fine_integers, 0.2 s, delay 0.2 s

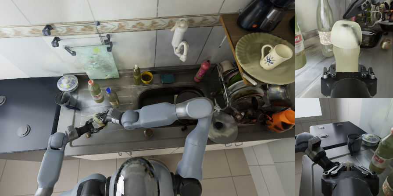R 399 271 350, 31 79 -53, 93 -36 0, 8. L 401 266 207, 46 -78 -42, -86 -51 0, 65. Camera 70 -37 1266, 43 -2 -90, -7 -100 -1
39933,27086,34984,-19437,-13263,-10711,788,40143,26614,20692,19785,-11257,12612,6504

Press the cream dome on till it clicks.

39791,26810,33531,-19469,-13284,-10709,810,40143,26617,20690,19783,-11232,12617,4960
